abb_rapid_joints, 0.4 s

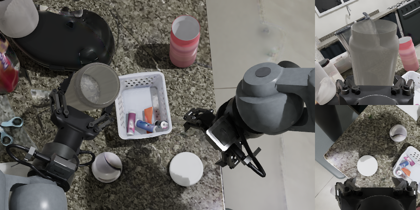R joints 43 43 -104 118 18 -19 -42, 341 -102 129, 1 23 -97, 75 64 16, 89. L joints 161 44 -70 -119 -58 -10 -69, 469 112 177, 91 -27 -32, -39 -84 -38, 84. Camera 113 -1 1072, 32 -2 -95, -5 -100 0
T_ROB_R: MoveAbsJ [43.3,42.8,-103.6,118.4,18.1,-18.8,-42.3], vmax, fine, tool0;
T_ROB_R: g_MoveTo 88.7;
T_ROB_L: MoveAbsJ [160.7,44.1,-70.3,-119.3,-58.0,-10.4,-69.1], vmax, fine, tool0;
T_ROB_L: g_MoveTo 83.9;

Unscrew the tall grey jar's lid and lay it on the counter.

T_ROB_R: g_MoveTo 89.4;
T_ROB_L: MoveAbsJ [158.6,41.9,-68.7,-120.3,-70.2,-21.9,-62.7], vmax, fine, tool0;
T_ROB_L: g_MoveTo 42.6;
